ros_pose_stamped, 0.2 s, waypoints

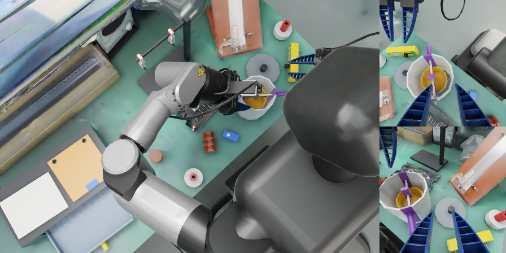R 199 -280 163, 71 43 -56, 55 -84 6, 31. L 220 -102 183, -48 -50 -72, -69 73 -5, 39. Camera 124 212 1202, 14 -13 -98, -67 -74 0
right_pose: {position: {x: 0.1990, y: -0.2796, z: 0.1626}, orientation: {x: -0.844, y: -0.265, z: -0.454, w: 0.109}}
right_gripper: {position: 0.0313}
left_pose: {position: {x: 0.2201, y: -0.1017, z: 0.1827}, orientation: {x: 0.335, y: -0.864, z: 0.159, w: 0.340}}
left_gripper: {position: 0.0391}

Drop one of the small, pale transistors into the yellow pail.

right_pose: {position: {x: 0.2359, y: -0.2907, z: 0.1720}, orientation: {x: -0.861, y: -0.127, z: -0.488, w: 0.065}}
right_gripper: {position: 0.0381}
left_pose: {position: {x: 0.2088, y: -0.0611, z: 0.1788}, orientation: {x: 0.307, y: -0.904, z: 0.124, w: 0.269}}
left_gripper: {position: 0.0403}
